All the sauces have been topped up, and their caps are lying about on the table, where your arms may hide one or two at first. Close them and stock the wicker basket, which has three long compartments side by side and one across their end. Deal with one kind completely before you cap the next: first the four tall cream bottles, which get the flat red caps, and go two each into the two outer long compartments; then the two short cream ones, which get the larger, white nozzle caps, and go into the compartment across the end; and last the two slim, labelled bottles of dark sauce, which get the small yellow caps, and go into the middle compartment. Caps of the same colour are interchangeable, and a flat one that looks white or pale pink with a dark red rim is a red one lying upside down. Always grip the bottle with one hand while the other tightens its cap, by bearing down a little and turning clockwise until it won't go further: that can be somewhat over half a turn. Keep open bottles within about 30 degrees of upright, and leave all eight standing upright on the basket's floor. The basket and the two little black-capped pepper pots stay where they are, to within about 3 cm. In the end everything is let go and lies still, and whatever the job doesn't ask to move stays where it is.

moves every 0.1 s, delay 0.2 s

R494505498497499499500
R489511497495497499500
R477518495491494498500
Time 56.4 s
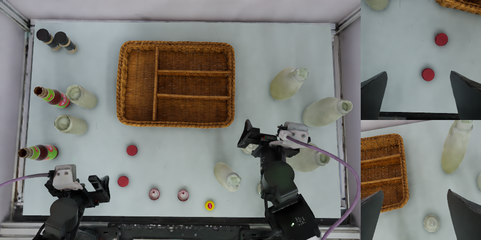C584 R558682269511538592599507485086 L438706233503568573598483511086

R467522494489492497500
R469518495491492498500
R467513495492492498500
R466506496493492499500
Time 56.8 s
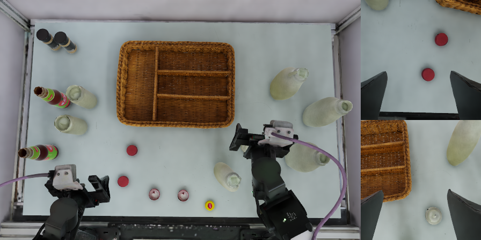C584 R549692267505549587600501493086 L438706233503568573598483511086

R460506496493491499500
R467503497494493500500
R469507495493493499471
R469507494493493499471
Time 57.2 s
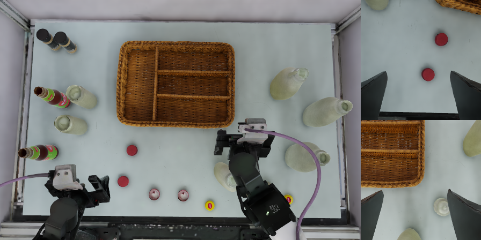C584 R539697266499556583600498502086 L438706233503568573598483511086

R461509492492491499479
R467506493494493500500
R469508490493493500500
R470508488493494500500
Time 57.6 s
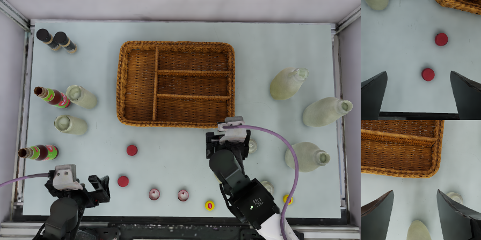C584 R530703263495563577599495511057 L438706233503568573598483511086

R464510485492492499500
R470506488494493500500
R473508484493494500500
R475508481493494500500
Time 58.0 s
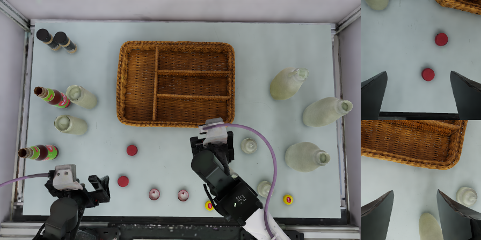C584 R521709258490570571598494520057 L438706233503568573598483511086

R470510476492493499500
R474507480493493500500
R477509478492494499500
R479509476492494500500
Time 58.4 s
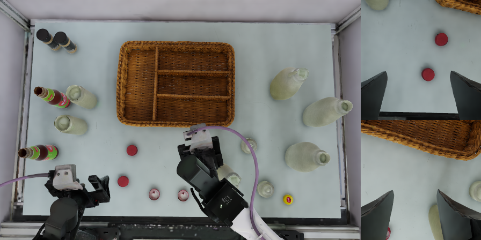C584 R513714251487576564596493528057 L438706233503568573598483511086

R476512471491493499500
R479509475493494500500
R482511473492494499500
R486513472492494499500
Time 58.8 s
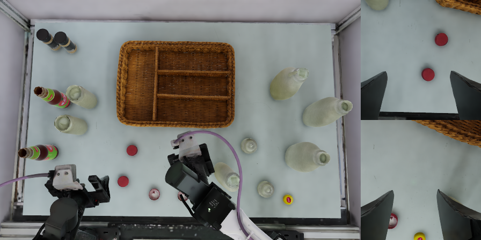C584 R508719243484581556593494535057 L438706233503568573598483511086

R486518466490493498500
R490516471491494498500
R497523468490494497500
R503527466489494495500
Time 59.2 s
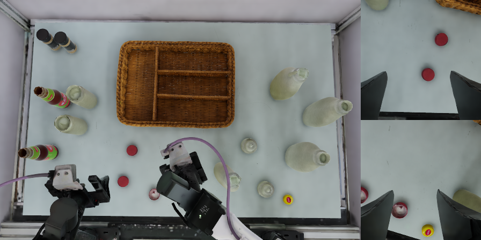C584 R503722235480585549591497542057 L438706233503568573598483511086

R504530462489494495500
R501521468491495496500
R502518472492496497500
R503515478493497497500
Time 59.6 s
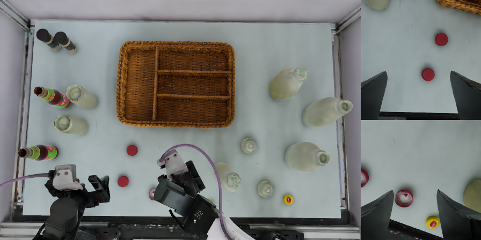C584 R503730225481590539587497548057 L438706233503568573598483511086

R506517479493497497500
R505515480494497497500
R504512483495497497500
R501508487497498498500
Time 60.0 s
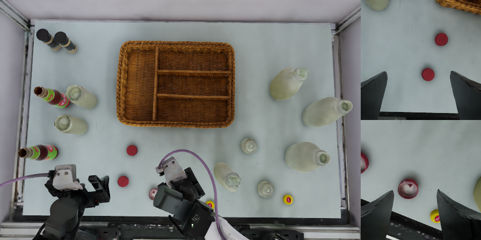C584 R504734220482593533586498551057 L438706233503568573598483511086

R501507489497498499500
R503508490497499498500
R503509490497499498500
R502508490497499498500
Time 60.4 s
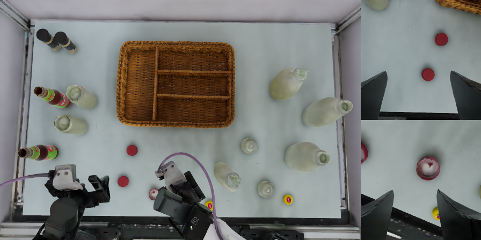C584 R505736217482594530585499553057 L438706233503568573598483511086

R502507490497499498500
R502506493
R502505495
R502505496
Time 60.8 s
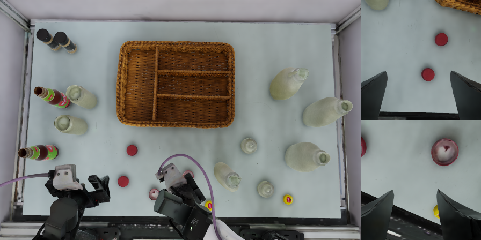C584 R505737215482594529584499554057 L438706233503568573598483511086

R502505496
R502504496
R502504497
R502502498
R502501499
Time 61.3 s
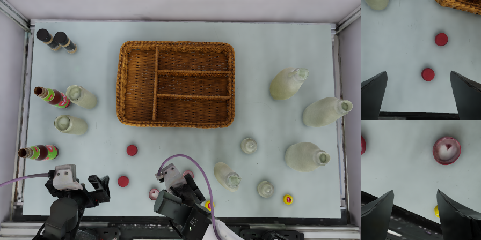C584 R505738214483595528584499554057 L438706233503568573598483511086

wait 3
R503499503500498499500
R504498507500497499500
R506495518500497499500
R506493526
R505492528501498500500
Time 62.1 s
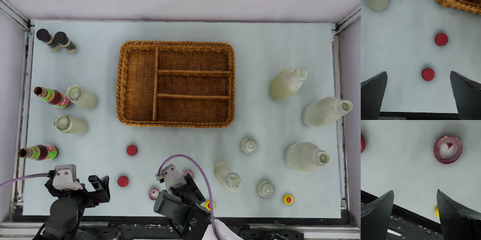C584 R505738214483595527583499555057 L438706233503568573598483511086

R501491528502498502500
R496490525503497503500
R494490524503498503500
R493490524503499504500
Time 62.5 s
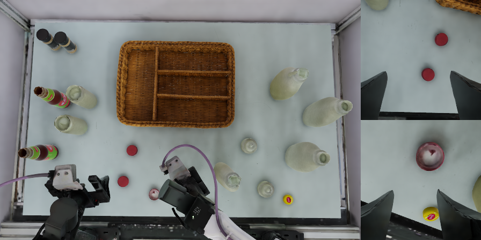C584 R510739220486596525584498555057 L438706233503568573598483511086

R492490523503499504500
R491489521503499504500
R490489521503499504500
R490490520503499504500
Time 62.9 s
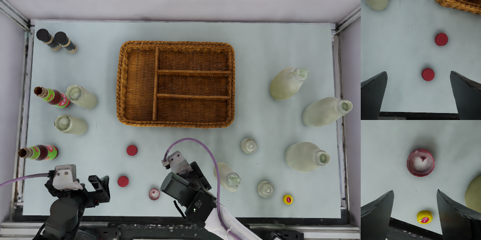C584 R511740223487596525584498554057 L438706233503568573598483511086

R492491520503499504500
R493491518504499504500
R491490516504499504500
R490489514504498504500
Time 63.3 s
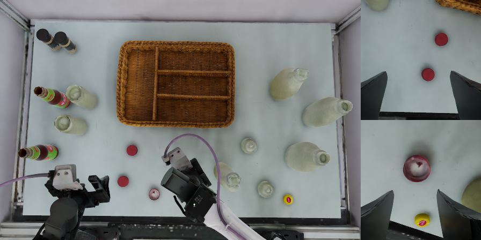C584 R511740226487596524584498553057 L438706233503568573598483511086

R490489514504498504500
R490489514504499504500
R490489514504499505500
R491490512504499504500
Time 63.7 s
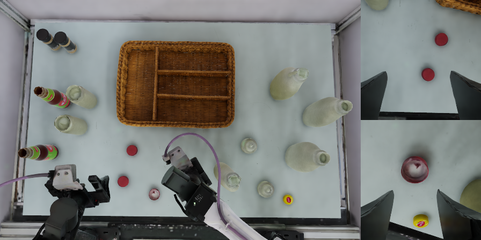C584 R511740226487596525584498554057 L438706233503568573598483511086

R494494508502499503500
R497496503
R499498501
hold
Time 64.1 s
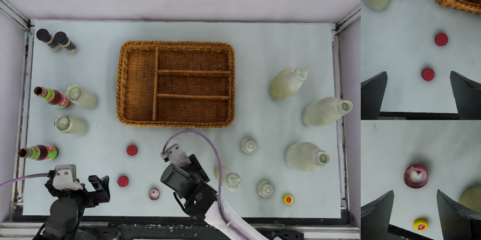C584 R508738229483595527584499555057 L438706233503568573598483511086

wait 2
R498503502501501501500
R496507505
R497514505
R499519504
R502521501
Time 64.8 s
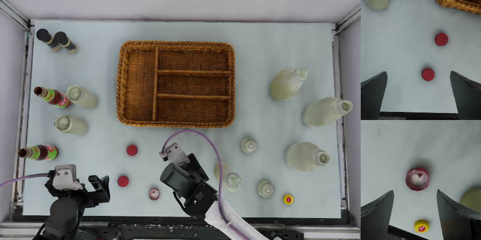C584 R507738231481594528584500555057 L438706233503568573598483511086

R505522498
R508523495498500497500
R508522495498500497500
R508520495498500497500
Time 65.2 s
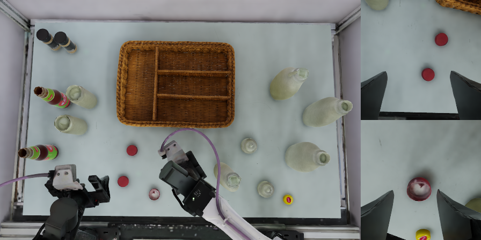C584 R506741232480593529584501555057 L438706233503568573598483511086

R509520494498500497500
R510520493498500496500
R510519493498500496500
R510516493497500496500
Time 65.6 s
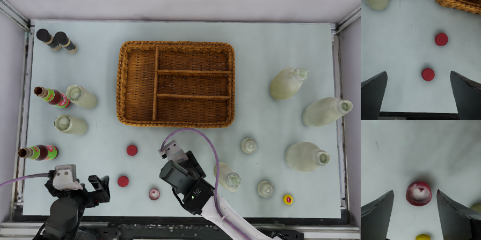C584 R506744232480593529584501555057 L438706233503568573598483511086

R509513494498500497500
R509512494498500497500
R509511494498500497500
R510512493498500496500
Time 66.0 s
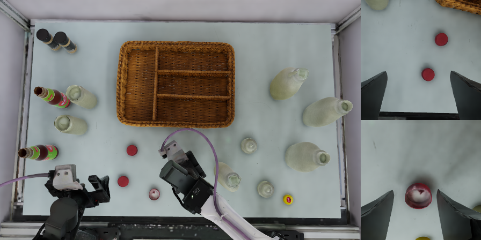C584 R506745232480594529584500555057 L438706233503568573598483511086

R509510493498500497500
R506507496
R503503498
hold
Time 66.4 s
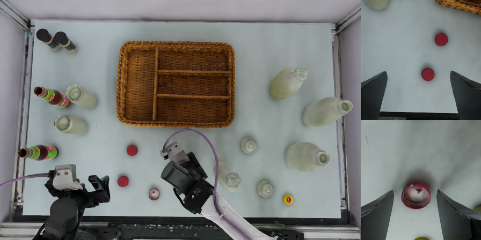C584 R508748230483595527584499555057 L438706233503568573598483511086

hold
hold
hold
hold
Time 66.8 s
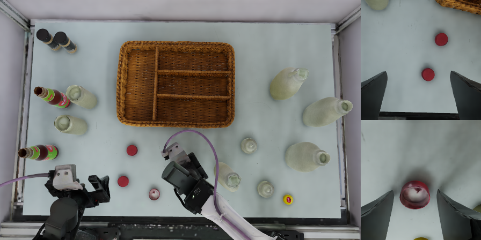C584 R508748230483595527584499555057 L438706233503568573598483511086

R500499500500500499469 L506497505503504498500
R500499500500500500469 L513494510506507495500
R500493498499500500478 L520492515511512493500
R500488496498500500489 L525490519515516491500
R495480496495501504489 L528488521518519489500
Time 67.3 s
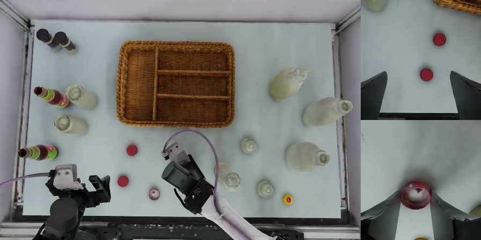C584 R508748230483595527584499555037 L440706234507567574598481508086

R490473496493502509489 L531485524521521488500
R483466499491504516490 L534482524523522487484
R477461503490506522490 L535481524524524487484
R472457504489508525490 L535478522525524487488
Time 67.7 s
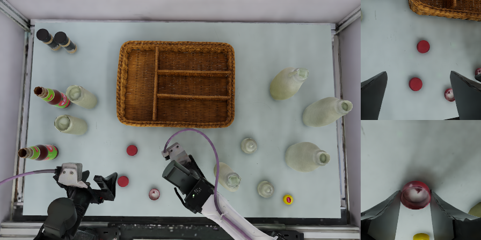C584 R508747229481596522584504554037 L447707238525556579595471491082

R468455505487508527490 L534475520526525487500
R465454505487508528490 L533473517527525487500
R464453505486508529490 L532472514527525488500
R463451505487508530490 L530473510527525488500
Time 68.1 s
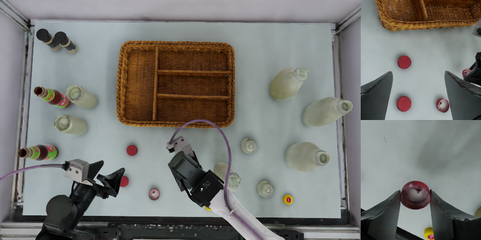C584 R504740231465593514586526545037 L455707243546538580587462468071

R462448507487507531490 L530472507527526489500
R462445509488507532490 L527472502527526489500
R462442511488506532490 L525471499527526489500
R463440512488506532490 L523470493527526489500
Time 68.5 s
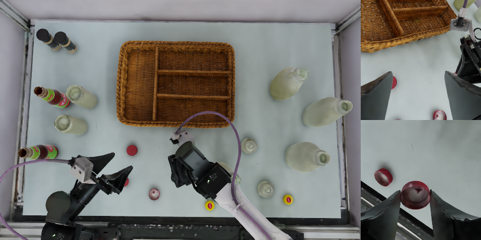C584 R498734232447585505581549531037 L462705246565520574574460446071

R463439512487505532490 L522469489527526489500
R465439512487505532490 L520468484527525490500
R467439512486504532490 L517469481527524491500
R470440513486503531490 L514471479525521493500
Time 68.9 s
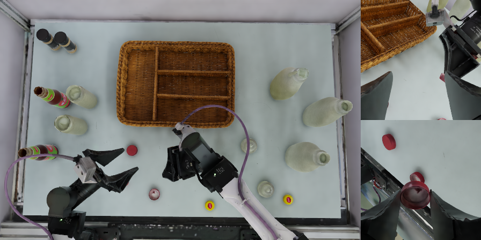C584 R490724235429570501569570517037 L467704246580502560557462427071

R473443512486502529490 L510476479521518494500
R479453509489501524490 L507481481517513496500
R482457508490500521490 L504486485512510497500
R486461507491499519490 L502490488509507498500
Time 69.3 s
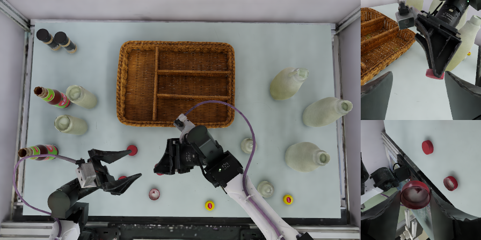C584 R485713239415552498552585503037 L471700242588488545541472413071

R488466506491499517490 L501494491506505499500
R491471505492499514490 L500497493503503499500
R492474504493498513490 L500498494502502500500
R494477503494498511490 L499499496
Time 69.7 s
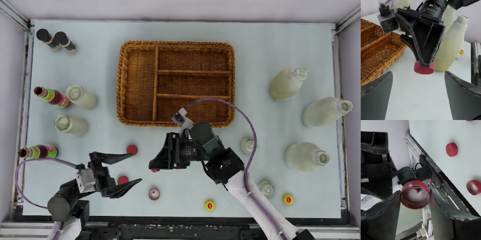C584 R482706242408540497540591495037 L472698240591484539535477409071

R495479503494498511490 L499500497
R496481503494498510490 L499500497
R497483502494498509490 L499500498
R498486501494498508490 L499500498
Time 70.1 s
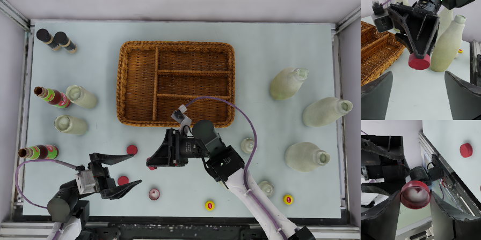C584 R480701244405532496532594490037 L472698240591484538534477409071

R499490500496497506490
R499492498497497505490
R499494497498497504490
R499494497498497503490
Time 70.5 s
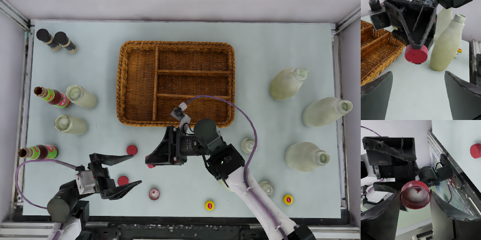C584 R480700244404528496529595487037 L472698239591484538534477409071

R500495497499497503490
R500496497499497502490
R500497497499498502490
R500497499
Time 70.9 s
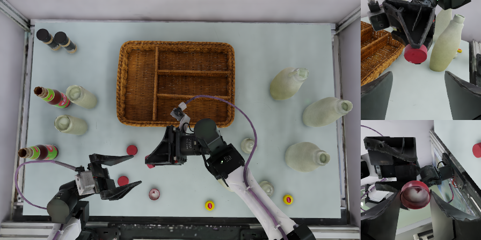C584 R480699244404527495527595486037 L472698239591484538534478409071

R500498500
hold
hold
hold
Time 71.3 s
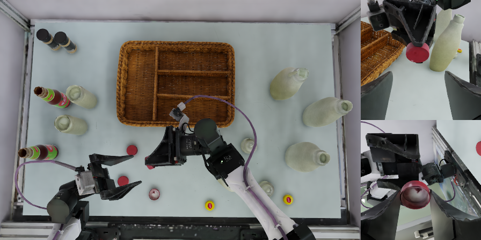C584 R480698244404525493526596486037 L472698239591484538534478409071

hold
L505500505500499500500
L509499510499498500500
L515498512
L518496514
L517494516501498500500
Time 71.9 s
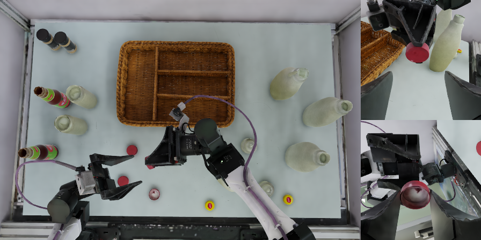C584 R480698244404525493526596486037 L473699239591484538533476409071

L512493516502497500500
L509495515502497500500
L509494513503497500500
L511492513503498500500
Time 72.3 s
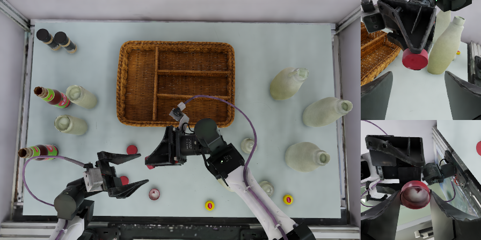C584 R480698244404525493526596486037 L477699240591484538533475409071

L512491513503498500500
L512491513503499500500
L509493511503498501500
L507494510503498501500
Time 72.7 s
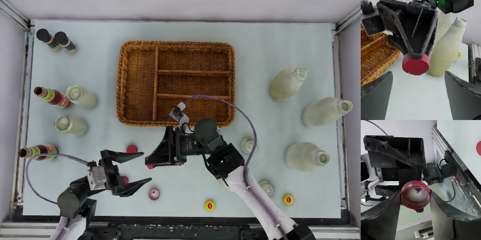C584 R480698244404525493526596486037 L480698241591484537533475409071

L505494509503498501500
L504493508503498500500
L504492508504499500500
L504492508504499500500
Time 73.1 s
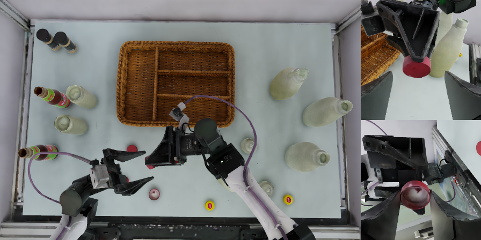C584 R480698244404525493526596486037 L480698242591485538533475409071

L503493507503499500500
L502497504
hold
hold
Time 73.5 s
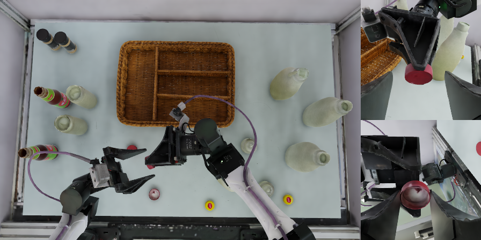C584 R480698244404525493526596486037 L481696244591483538534478409071

hold
hold
L500500500500500500460
L500500500500500500460
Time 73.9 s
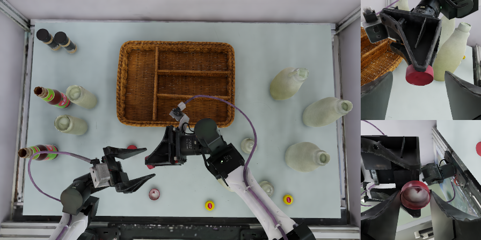C584 R480698244404525493526596486037 L481696244591483539535478409071

L500500500500500500467
L500500500500500500489
L500500500500500500489
L500500500500500500489
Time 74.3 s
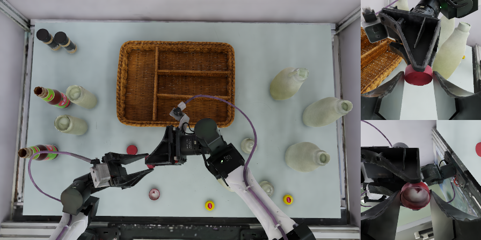C584 R480698244404526494526595486037 L481696244591484538534478409038

R500500499500499500515
R500500499500499500515
R500500499500499500513
hold
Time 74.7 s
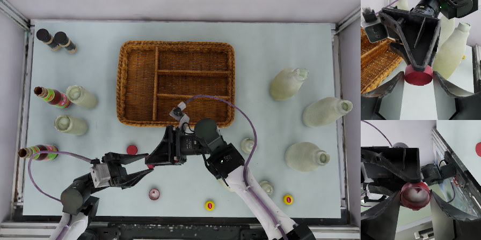C584 R480699244404526494526595486050 L481696244591484538534478409038

hold
R500498499
R500498499
R508497497500499500500 L494501496499501500490
R516497496499498500500 L489502491499502500490
R526496502500501499500 L481508492494500500490
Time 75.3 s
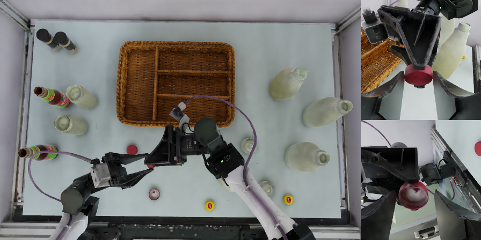C584 R480699244404526493527595486051 L481696244591484538534478409038

R534494506502504498500 L475514493489497500490
R527495501506507493500 L479514496483495498490
R514494493511508491500 L489515497477494498490
R502495482516509487534 L496514498472494497490
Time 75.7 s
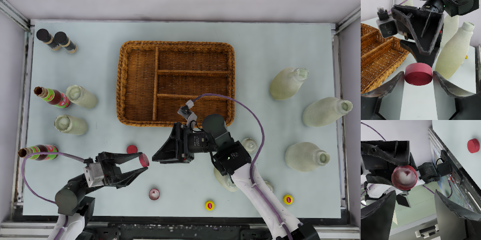C584 R488700247404529496529594484051 L475697245589485544540475412038

R497499477519511484534 L497512502469491497490
R498504474520513481524 L497508506468489496490
R501506476521515480500 L498505508468488496490
R507511478522516480500 L498504507467487497490
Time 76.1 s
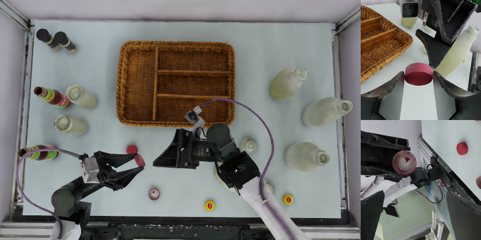C584 R487699240408540507540592496084 L474698245585493552545456422038

R512515479522517480500 L497505506467486497490
R517520480523518479500 L496504503467486497490
R520521480523518480500 L495505502468486498490
R524521480524518480500 L494504500468485498490
